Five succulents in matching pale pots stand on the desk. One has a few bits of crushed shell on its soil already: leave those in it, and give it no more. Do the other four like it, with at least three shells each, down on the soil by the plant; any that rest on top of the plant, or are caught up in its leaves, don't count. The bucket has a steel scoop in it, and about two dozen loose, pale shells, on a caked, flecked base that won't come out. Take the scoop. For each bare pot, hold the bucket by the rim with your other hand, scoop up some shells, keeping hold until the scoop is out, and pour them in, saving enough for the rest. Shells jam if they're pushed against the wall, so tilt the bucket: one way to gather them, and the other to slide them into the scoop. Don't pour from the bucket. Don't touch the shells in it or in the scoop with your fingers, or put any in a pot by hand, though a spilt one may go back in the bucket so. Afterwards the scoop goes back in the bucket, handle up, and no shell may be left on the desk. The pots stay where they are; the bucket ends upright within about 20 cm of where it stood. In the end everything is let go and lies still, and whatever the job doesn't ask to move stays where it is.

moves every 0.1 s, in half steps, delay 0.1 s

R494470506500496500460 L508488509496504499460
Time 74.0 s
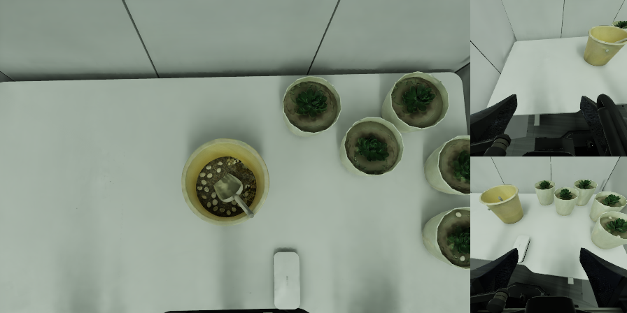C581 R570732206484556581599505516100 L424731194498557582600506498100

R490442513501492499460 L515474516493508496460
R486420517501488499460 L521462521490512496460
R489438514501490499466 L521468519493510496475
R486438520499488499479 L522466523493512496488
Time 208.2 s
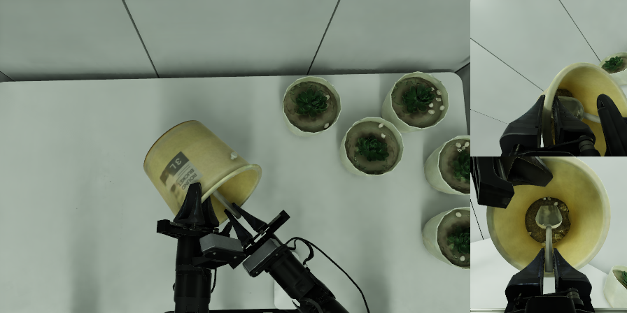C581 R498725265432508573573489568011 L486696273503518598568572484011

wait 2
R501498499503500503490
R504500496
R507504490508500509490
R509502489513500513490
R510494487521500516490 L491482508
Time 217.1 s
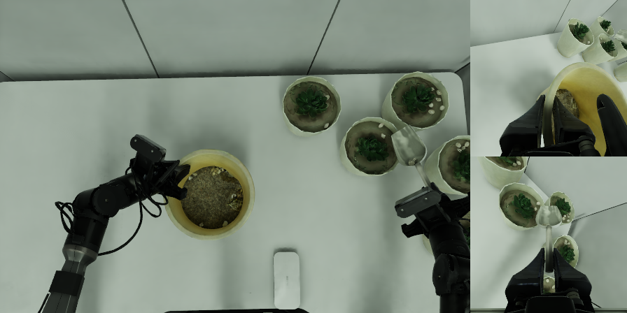C581 R598733277513574566571447546011 L474746288558572538578462451011

R513488519466484491490
R514488517469482491490
R514488517472480491490
R513490519473478490490
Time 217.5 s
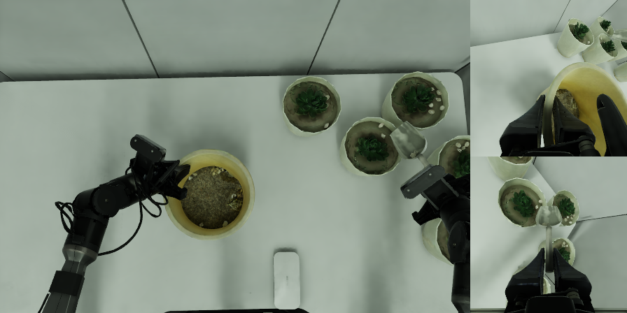C581 R599729282510583555564452560011 L474746288558572538578462451011

R511490517476478490490
R510490516476478490490
R508490514479476490490
R507490513479476490490
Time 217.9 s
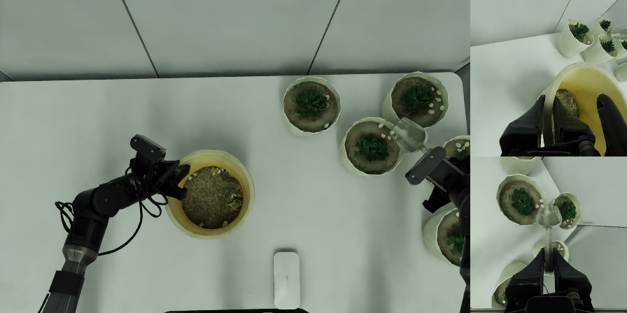C581 R601727288509588547554456572011 L474746288558572538578462451011

R506494509485476490490
R503496503489476489490
R503496503493474487490
R501494504495470486490
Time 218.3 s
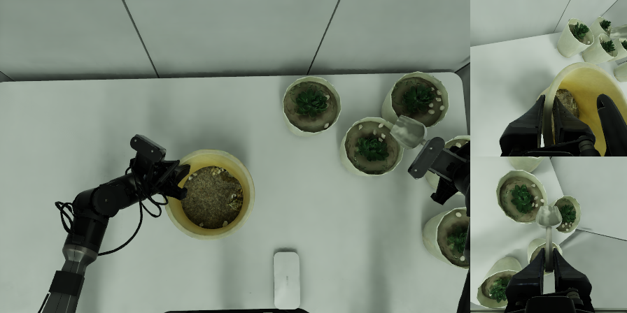C581 R602726292508590543541458580011 L474746288558572538578462451011

R499494507495468483490
R496494507493468482490
R493494504493474482490
R489494500493478482490
